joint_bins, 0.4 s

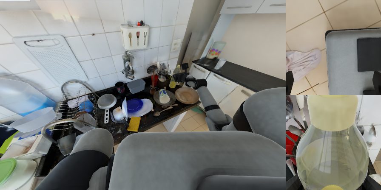R joints -8 23 2 -105 20 33 -16, 686 -230 210, 91 29 -31, 30 -95 -1, 58. L joints 44 20 -2 -90 3 24 -1, 183 207 -286, 31 -2 -95, -5 -100 0, 89. Torso joints 709. Base. Camera 62 59 609, 70 2 -72, -1 -100 -4

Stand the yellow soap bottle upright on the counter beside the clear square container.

134 134 129 111 133 133 125 129 128 128 128 128 128 128 128 253 128 128 128 128
